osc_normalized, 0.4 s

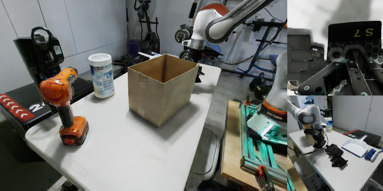R 418 -55 76, 0 4 -100, -37 93 4, 13. Camera 298 749 439, 39 -73 -56, -87 -49 3

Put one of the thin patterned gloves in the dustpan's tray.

[0.001, -0.006, 0.063, 0.002, -0.003, -0.004, 1.00]
